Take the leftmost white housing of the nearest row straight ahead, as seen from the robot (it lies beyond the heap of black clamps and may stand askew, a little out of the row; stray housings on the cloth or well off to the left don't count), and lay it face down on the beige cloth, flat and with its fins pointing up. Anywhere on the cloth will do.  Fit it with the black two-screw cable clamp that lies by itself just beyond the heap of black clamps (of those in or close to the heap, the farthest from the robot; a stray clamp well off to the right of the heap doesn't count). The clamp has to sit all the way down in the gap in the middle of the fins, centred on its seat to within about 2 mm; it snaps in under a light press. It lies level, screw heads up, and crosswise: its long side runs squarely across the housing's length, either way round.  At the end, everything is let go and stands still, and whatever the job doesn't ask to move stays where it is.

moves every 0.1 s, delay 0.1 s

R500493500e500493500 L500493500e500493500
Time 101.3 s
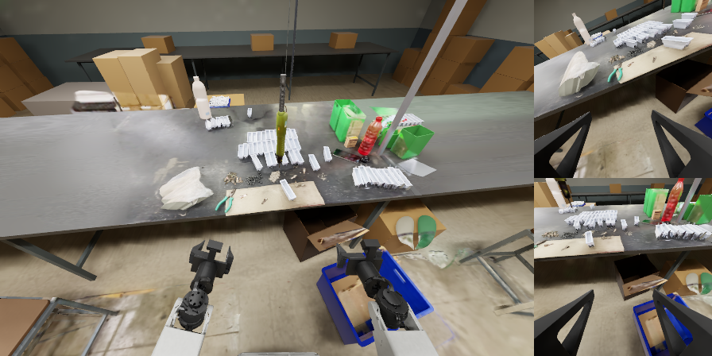C544 R574658323500537593600502500089e569645164 L455658326502538593595529486089e438643167 E500544

R499488500e501486500 L500487500e501486501
R499482500e501480500 L500482500e501480501
R499479500e501478500 L500479500e501478501
R499478500e501477500 L500478500e501478501
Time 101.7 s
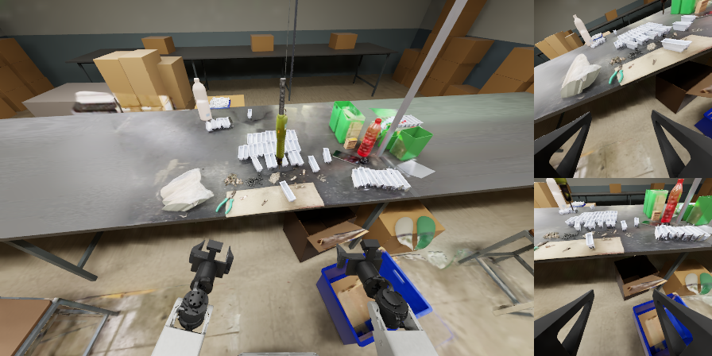C544 R574656325498538593600502501089e571643167 L455655326500538593595529488089e441641167 E500544

R499478500e501477500 L500478500e501477501
R499478500e500477500 L500478500e501477501
R500477500e500477500 L500478500e501477501
R500480500e500480500 L500481500e500480500
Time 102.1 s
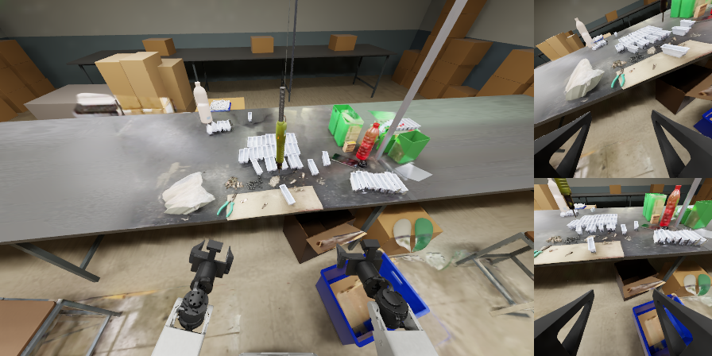C545 R576657323498538593600502501089e573644164 L457656323501538593595529487089e443642165 E500544

R500487500e500487500 L500488500e500487500
R500494500e500493500 L500493500e500493500
R500497500e500497500 L500497500e500497500
Re500498500 Le500498500
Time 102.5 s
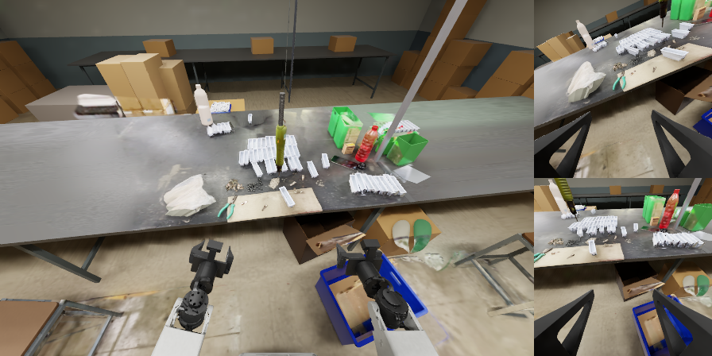C545 R573659323498538593600502501089e570645164 L454658324501538593595529487089e440644165 E500544

Re500498500 Le501499500
hold
hold
hold
hold
hold
hold
L500498500
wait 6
B504502500
B509504500
B513506500
B516508500
L500498501 B517509500
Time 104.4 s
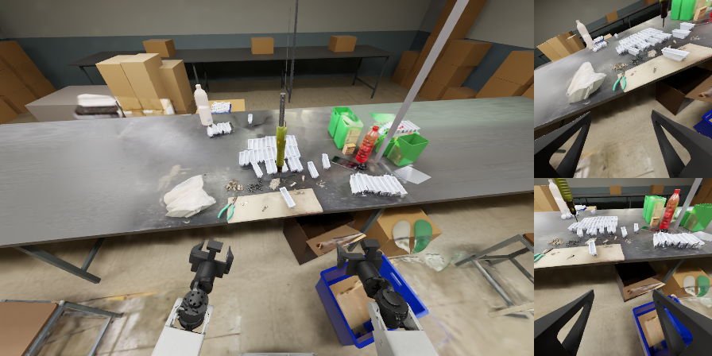C545 R573659324498538593600502501089e570645165 L454658324501538593595529487089e440644166 E500544

B518509500
B518509500
B518509500
B518509500
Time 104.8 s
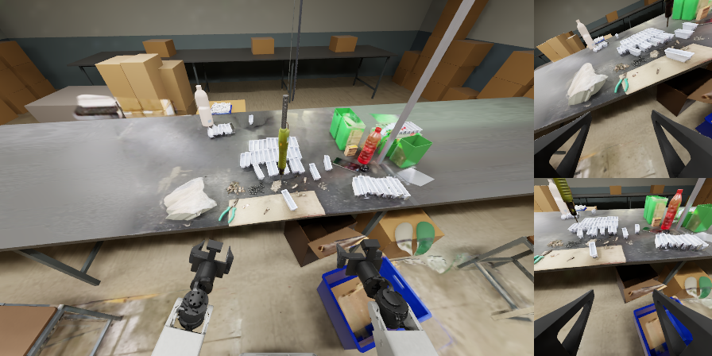C545 R572658324499538593600502501089e569645165 L453657325501538593595529487089e438643166 E500544

B518509500
B518509500
B518509500
B518509500
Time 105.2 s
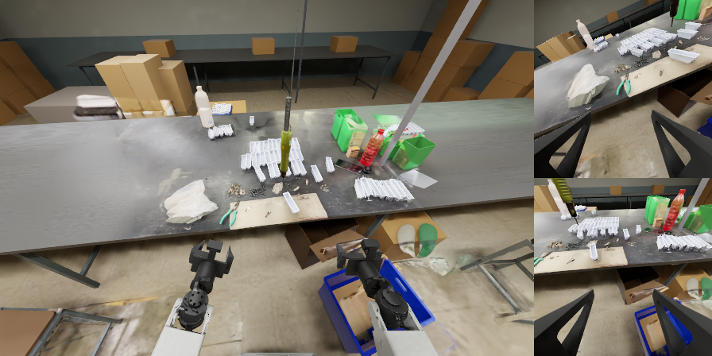C544 R573659325498538593600502502089e572646167 L454658325500538593595529488089e441644167 E500544

B518508500
B518508500
B518508500
B518509500
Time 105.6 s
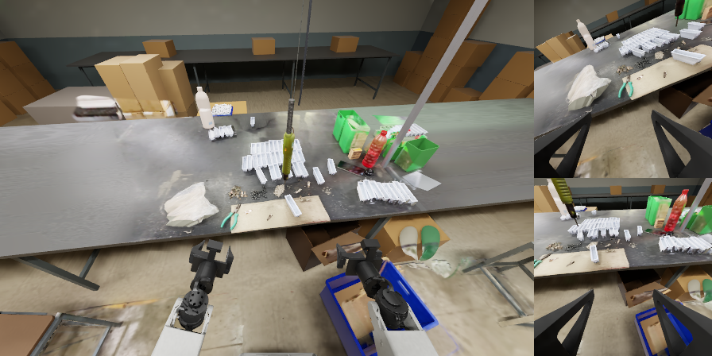C545 R570661320498538593600502501089e568648161 L451660320501538593595529487089e437646162 E500544

B517509500
B517509500
B517509500
B518509500
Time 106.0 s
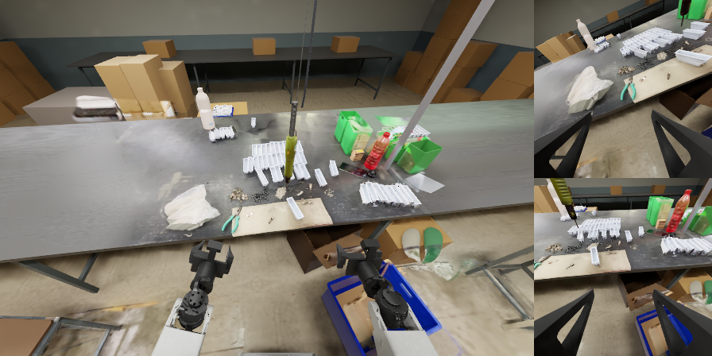C545 R569659326498538593600502501089e566646167 L450658327501538593595529487089e436644168 E500544

B518509500
B518509500
B518509499
B518509500
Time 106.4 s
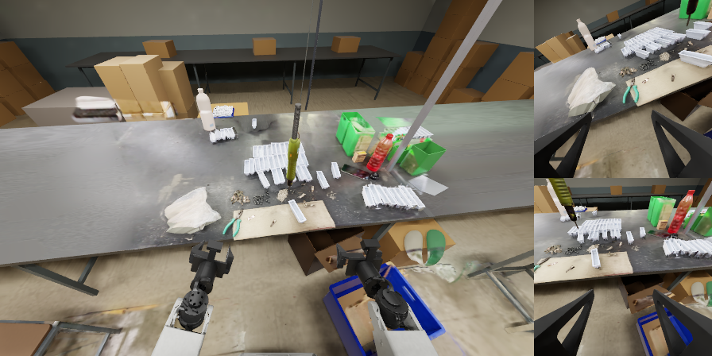C544 R571653326498538593600502501089e569640167 L452652327501538593595529487089e438638168 E500544

B518509500
B518509500
B518509500
B518509500
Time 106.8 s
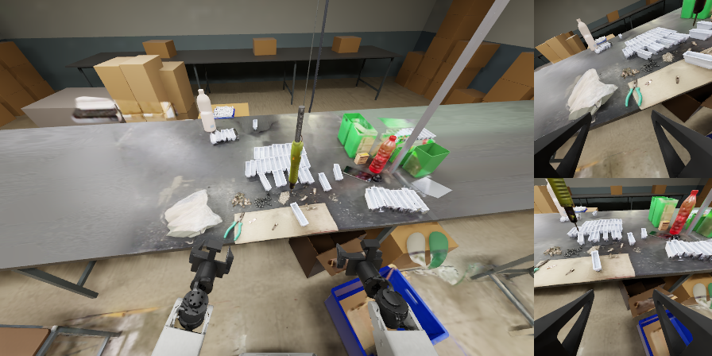C544 R575658325498538593600502501089e572645166 L456657325501538593595529487089e442643167 E500544

B518509500
B518509500
B518509500
B518509500
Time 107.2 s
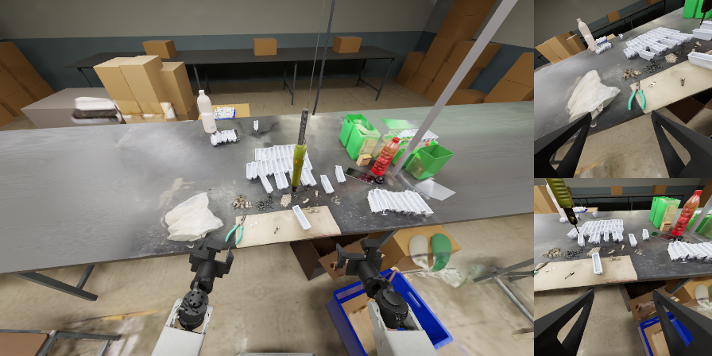C545 R573658324498538593600502501089e570645166 L454657325501538593595529487089e439643167 E500544

B517509500
B517509500
B517509500
B518508500
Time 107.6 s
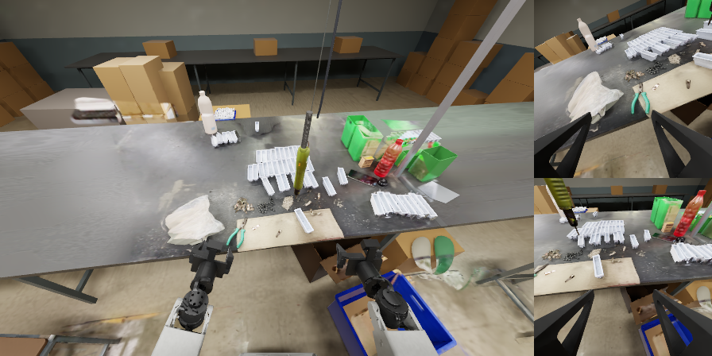C545 R574659321498538593600502501089e572646162 L455658321501538593595529487089e441644163 E500544

B518508500
B518509500
B518509500
B518509500
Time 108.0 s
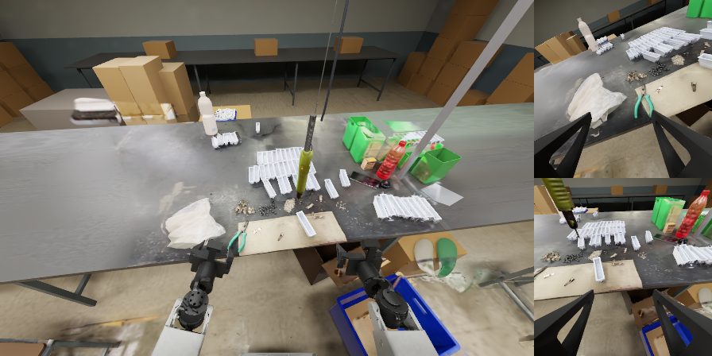C544 R569657324498538593600502501089e567644165 L450656325500538593595529488089e436642166 E500544

B518509500
B518509500
B518509500
B518509500
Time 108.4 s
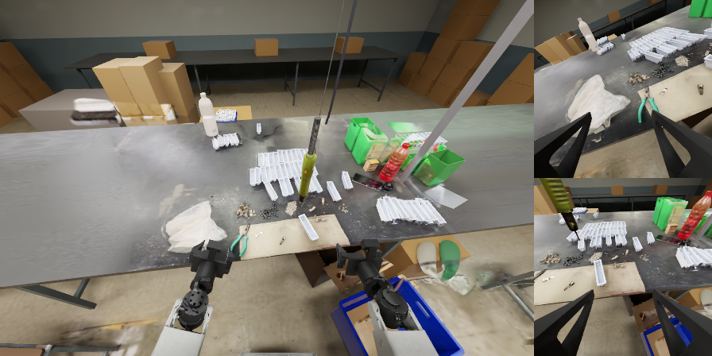C545 R576656330498538593600502502089e574643171 L457655330500538593595529488089e444641172 E500544

B518509500
B518509500
B518509500
B517509500
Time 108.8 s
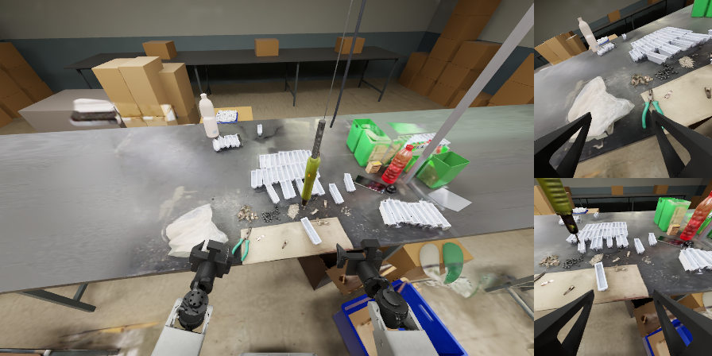C544 R573657325498538593600502502089e572643166 L454656325500538593595529488089e441642167 E500544

B517509500
B517509500
B518509500
B518508500
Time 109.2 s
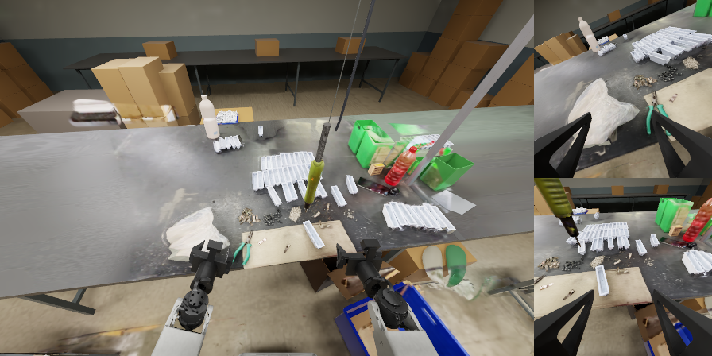C545 R576660322498538593600502502089e574647164 L457659323500538593595529488089e444645164 E500544

B518508500
B518509500
B518509500
B518509500
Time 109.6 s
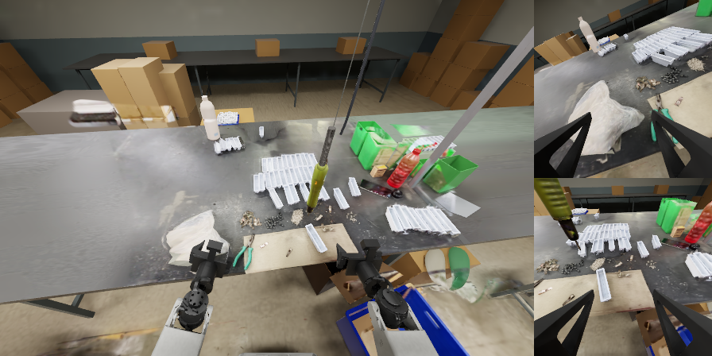C545 R576659322498538593600502501089e574646163 L457658322500538593595529488089e443644163 E500544

B518509500
B518509500
B518509500
B517509500
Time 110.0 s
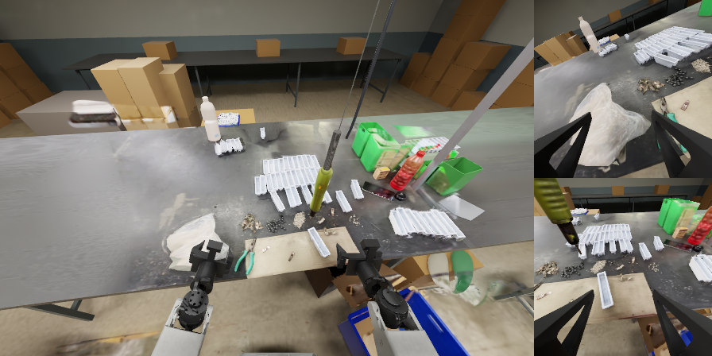C545 R575659323497538593600502502089e573646164 L456658323500538593595529488089e443644164 E500544

B517509500
B513507500
B509505500
B505503500
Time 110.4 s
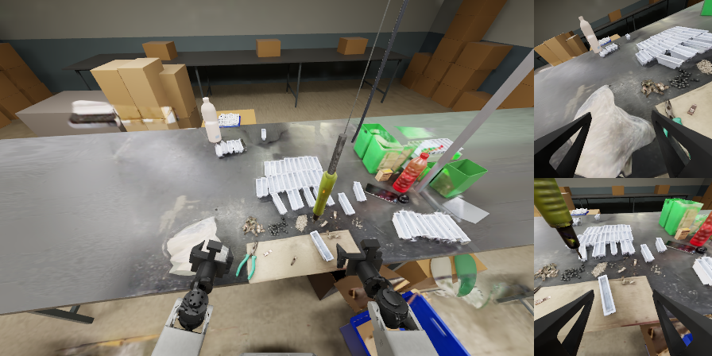C545 R572654325498538593600502501089e569641166 L453653325501538593595529487089e439639167 E500544

hold
hold
hold
hold
L509501508498498499460
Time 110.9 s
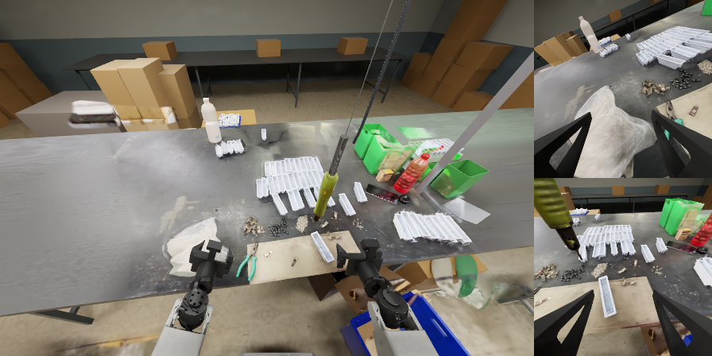C545 R572654325498538593600502501089e569641166 L453653325501538593595529487089e440640168 E500544

L517504517497496497460
L525503526497495496460
L525501529497495496470
L524501528497495496486
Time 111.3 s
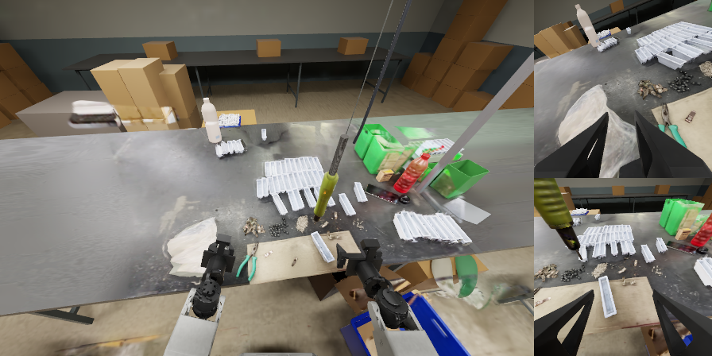C545 R572654325498538593600502501089e569641166 L459657331498543590596525491033e447643174 E500544

L524502528497494496500
L525503528497494496500
L527503528497495495500
L526502528496495496500
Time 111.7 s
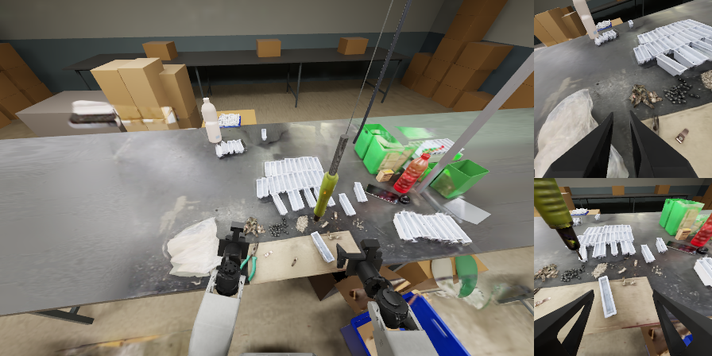C545 R572654325498538593600502501089e569641166 L469660341493548587598520497023e460648186 E500544

L526503528496494496500
L527502529497495496500
L528503528496495495500e524500534
Re500498500 L517500518498497497500e503501524
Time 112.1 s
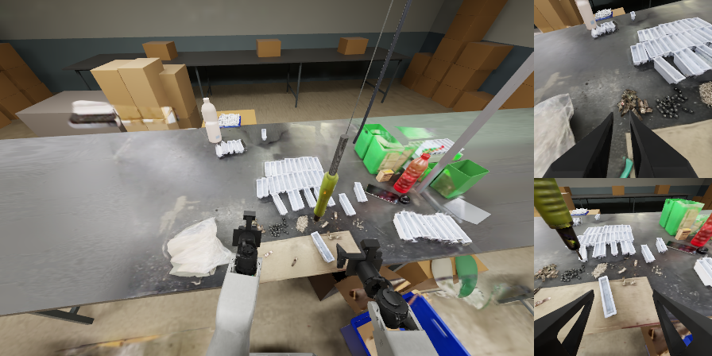C545 R572654325498538593600502501089e569641166 L479663351489554583599514503023e472649198 E500544

L515499519498497498500
Re500498500 L504499513e498500516
L514504515497497498500e505498521
Re500498500 L513499511e497499515
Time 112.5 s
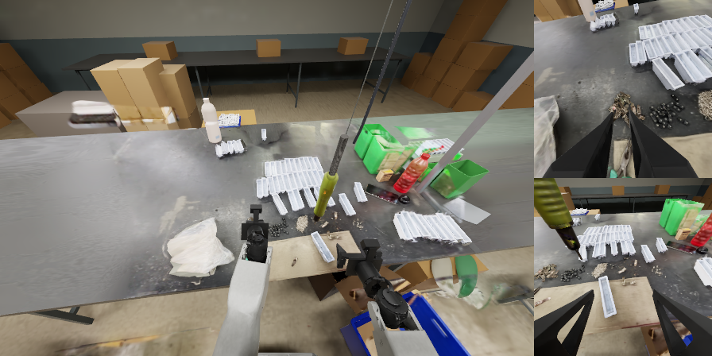C545 R572654325498538593600502501089e569641166 L485665357488558581599511507023e475650206 E500544

Re500498500 L503497508e491500511
L509499513499497498500
Re500498500 L506501511e498499515
L520503516497497497500e507497522
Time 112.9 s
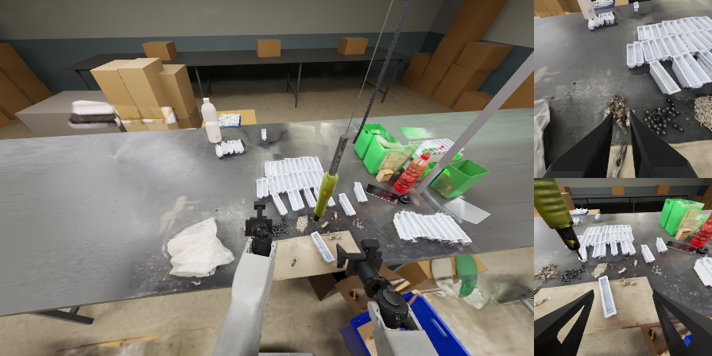C545 R572654325498538593600502501089e569641166 L489667361486560578599509511023e475650213 E500544

Re500498500 L513496513e498498518
L510500519498497499500
Re500498500 L508498512e499497516
L517503516498497498500
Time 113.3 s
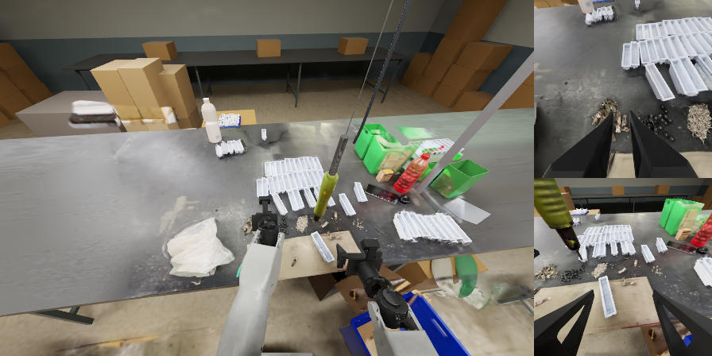C545 R572654325498538593600502501089e569641166 L493667366485562577599507513023e476650220 E500544

Re500498500 L512499512e498497517
L514501518498496498500e506494524
Re500498500 L509498513e498496519
L513500519498497498500
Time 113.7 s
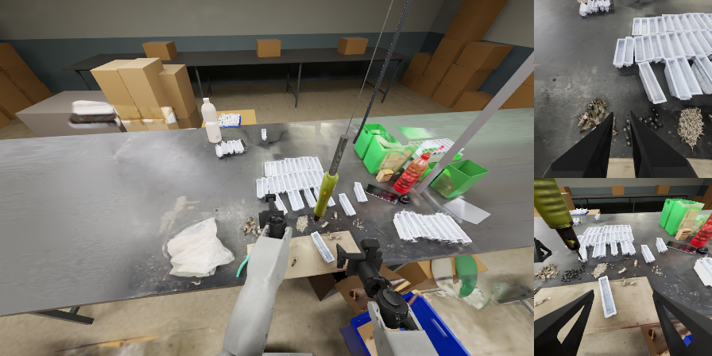C545 R572654325498538593600502501089e569641166 L500670371484566573598505517023e478648227 E500544

Re500498500 L509496513e502495517
L517503517498497497500
Re500498500 L511499513e501494518
L513503518497496498500
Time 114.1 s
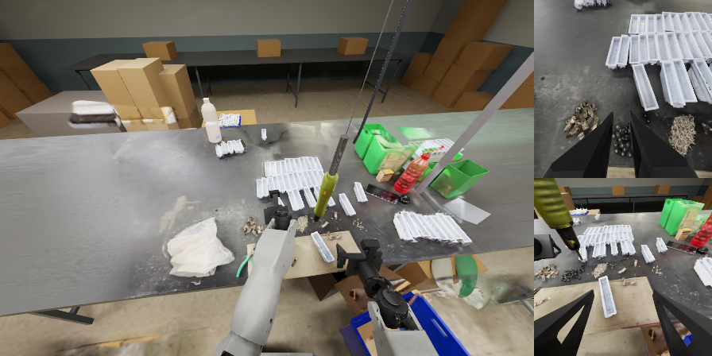C545 R572654325498538593600502501089e569641166 L505672376484568572598502520023e481647234 E500544

L516501521497496497500
L516506523498497498500
L516505519e503491522
L510507516e496493519
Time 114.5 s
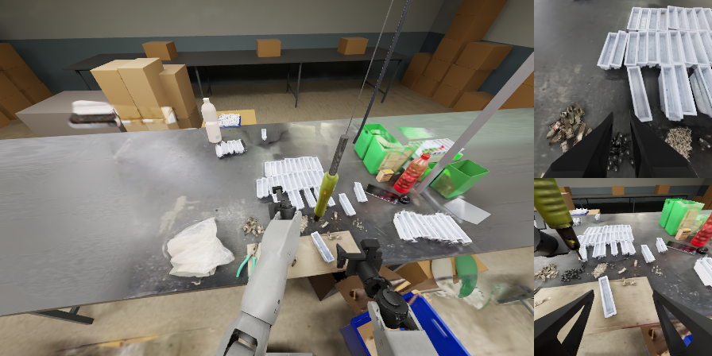C545 R572654325498538593600502501089e569641166 L512675384484571569597499524023e485643243 E500544

L501507511
L497505509
L499504508
L500503508
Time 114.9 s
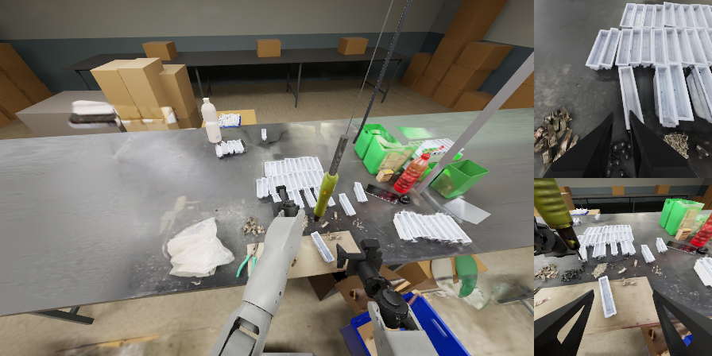C545 R572654325498538593600502501089e569641166 L513678386484571568597500524023e485642247 E500544

L501502507e493496510
L501502507e492497510
L498502507
L497502507
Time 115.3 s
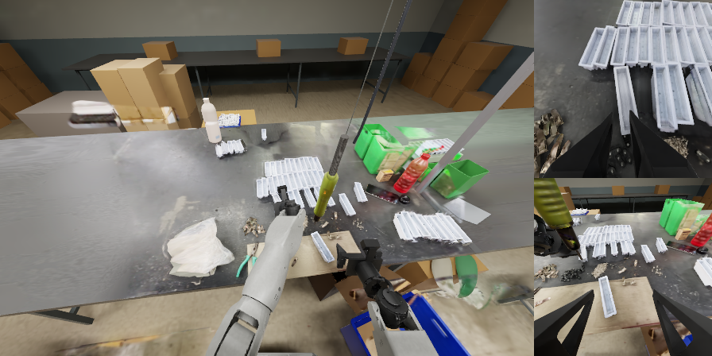C545 R572654325498538593600502501089e569641166 L515680388484571568597499523023e484641250 E500544

L497500504
L498498503
L499497502
L499497502
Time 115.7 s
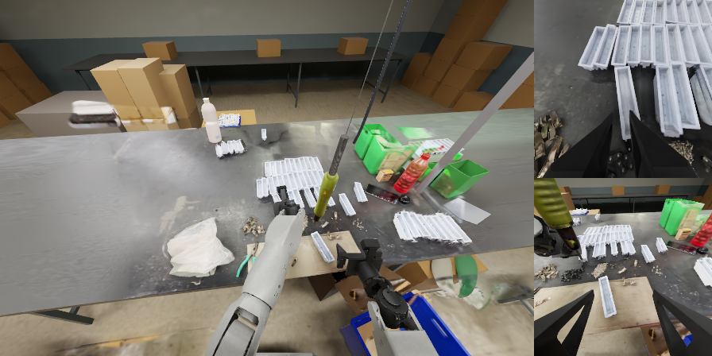C545 R572654325498538593600502501089e569641166 L514681390483571568597500524023e483641251 E500544

L498497502
L499497501
L499497501
L498498501
L498498500
L499498500
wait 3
L499501503500499499500
L498502506
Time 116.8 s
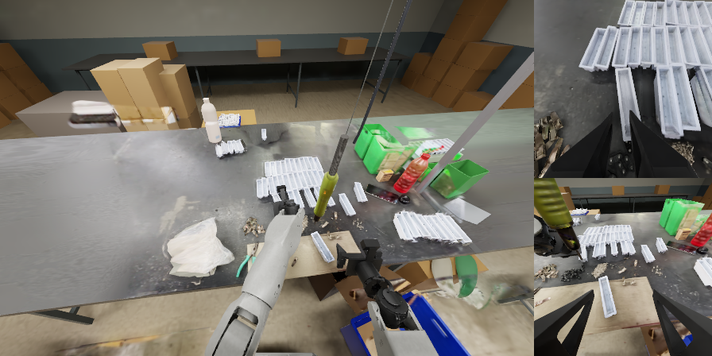C545 R572654325498538593600502501089e569641166 L514681390483571569597500524023e483641251 E500544

L498502507
L499500508
L499501507
L498502507
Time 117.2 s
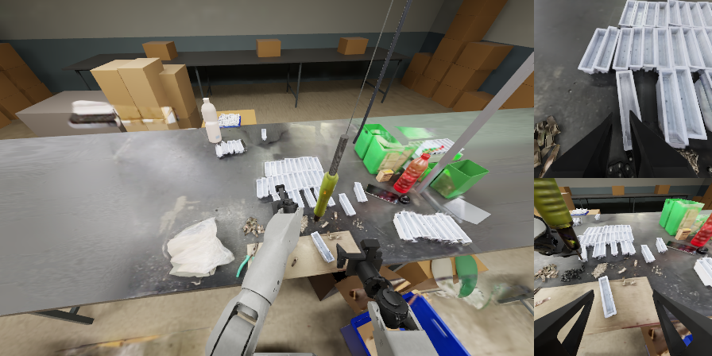C545 R572654325498538593600502501089e569641166 L513683393483571569597500525023e483640253 E500544

L499501505e494496509
L499499503e494497506
L497498502
L498499500
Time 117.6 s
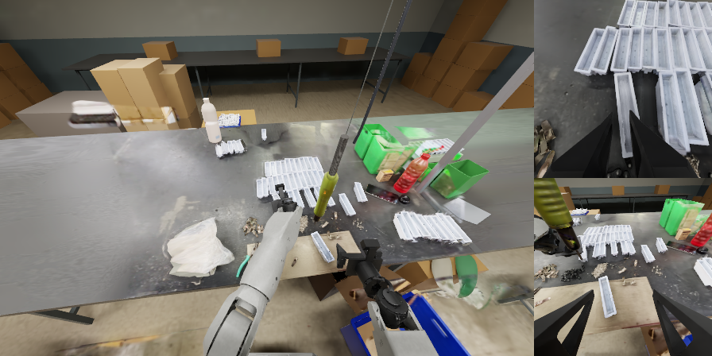C545 R572654325498538593600502501089e569641166 L513684394484571569597499524023e482639256 E500544

hold
hold
hold
hold
L500498500
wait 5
L501500497
L502501494
L501505495
L501508498
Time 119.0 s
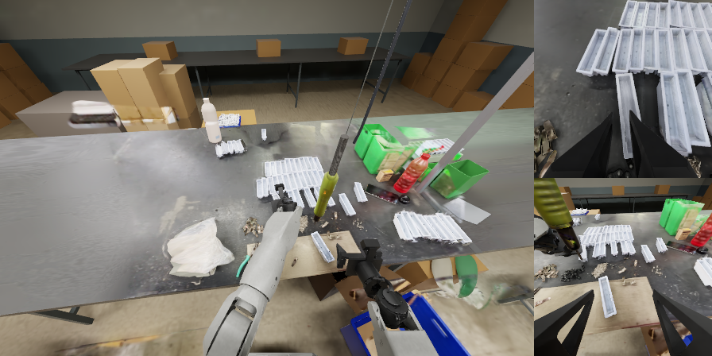C545 R572654325498538593600502501089e569641166 L512683394483570569597499525023e482639256 E500544

L501513499
L501513501
Re506498500 L501506501499500500476
Re506498500 L501501500499500500476
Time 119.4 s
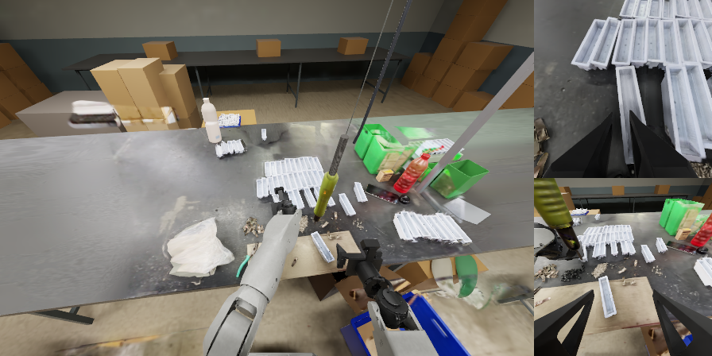C545 R572654325498538593600502501089e570641166 L512690393482571568597500525011e481640255 E500544

L501497501500500500489e496498503
L501496501e496498502
L500496502
L498498501
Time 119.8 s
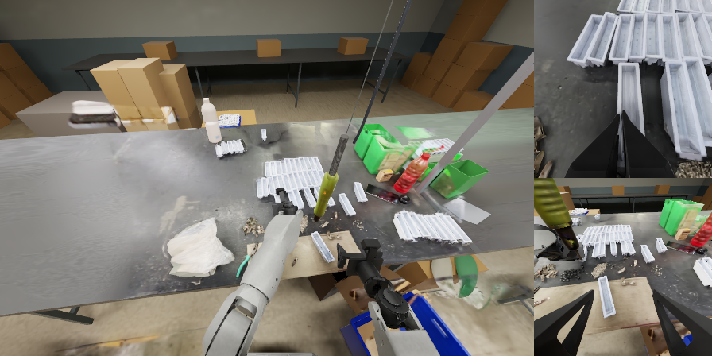C545 R572654325498538593600502501089e571641166 L513689393482572568597500525004e481639256 E500544

hold
L501498500
R496500500499499505466 L499488498
R493500500498498509466 L497478497
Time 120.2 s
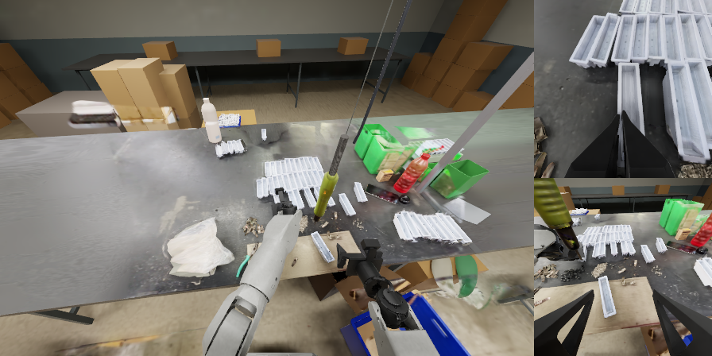C545 R572654325497538593600503501082e570641166 L512689393482571568597500525004e481640256 E500544

R490500500497497514479 L496469492500501496497
R490500500497497516500 L495467487501501492497
R493499501498499510500 L494481489501500495497
R493499501498499509500e501500503 L495487483500501493497
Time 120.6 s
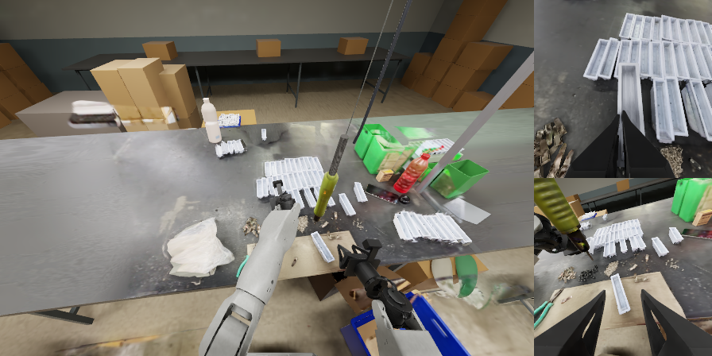C545 R567655324487540591598522505053e568641166 L511674392487570570597493524004e479641252 E500544

R492500500497498512500e504500503 L495482477499502488497
R493500500498497512500 L495475477501502487497
R492500501498497513500 L496486474502501486497
R489501500496497517500 L501495469502502482497e482511466
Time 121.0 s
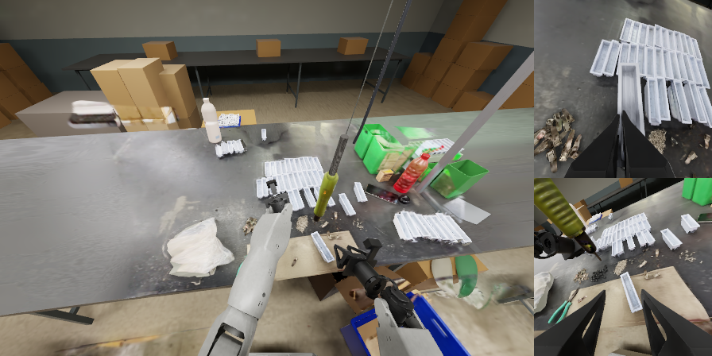C545 R564655324477540589592538507053e567641167 L509666385500570572595478522004e476645243 E500544

R486501501496497519500e499501506 L502503462501503481497e478511461
R487500501496497519500e505501506 L496503463501503482497
R489502500496496517500 L497501464501502482497
R489501501496496517500 L501500464502502480497
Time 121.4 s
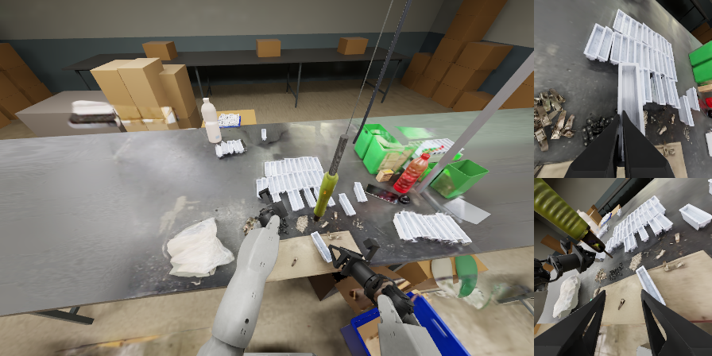C545 R558656323462537585578561508053e566642169 L509665373521565573586453517004e470649230 E500544

R487500501496497518500e506501506 L502500464502502480497e475504462
R486500501496497519500e512500504 L502501463501502481497e473502462
R489502500496496517500 L495501464501503483497
R491503501496496517500 L494501465501502482497
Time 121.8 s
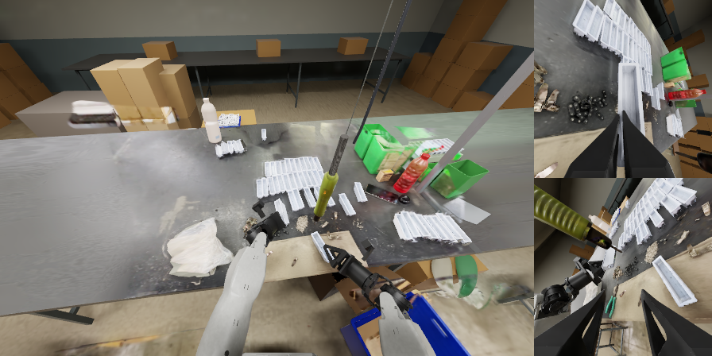C545 R552656323449529581559581508053e568643171 L511664360541553574570429512004e463651215 E500544

R487500501497496519500e510500505 L503500464501502480497
R486500501497497519500e517500504 L504501463501502481497
R489503499496496517500 L502500463501502481497
R492503501496497517500 L500499464501502480497
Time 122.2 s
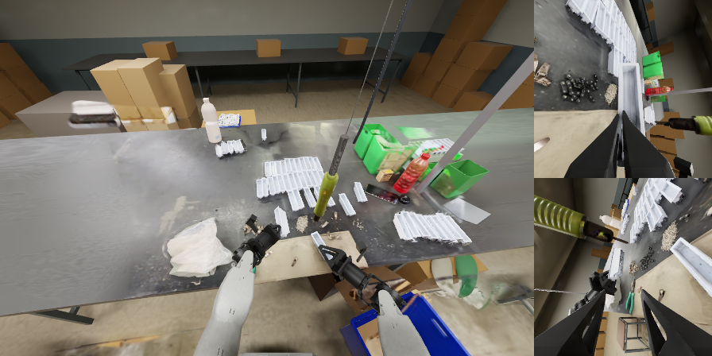C545 R546657322437517576532595505053e570644173 L512662345558534574544411506004e460650199 E500544

R487500501496496518500e511500507 L499501465501502481497
R485499501496496519500e519500506 L500501464501503481497e491491466
R483502503497497512500 L501501467501503483497
R484503507498499507500 L499501473501502487497
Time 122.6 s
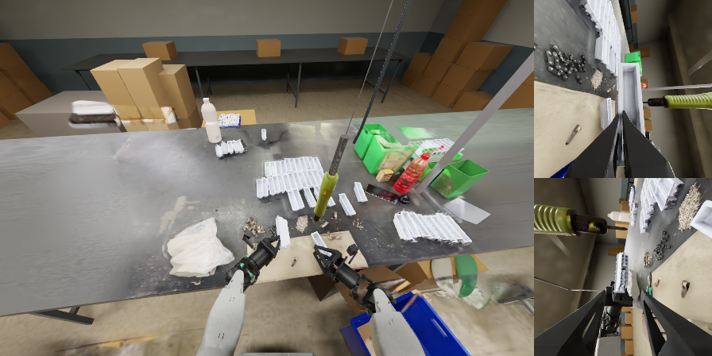C545 R540658322431505572507600501053e573645175 L511660333567514573519402502004e458648187 E500544

R477498507499499507500e513500509 L500501478500501489497
R483496505500499505500e525499507 L501501485499501492497
R493499504 L501501489499501495497
R500499506 L501499491500501496497
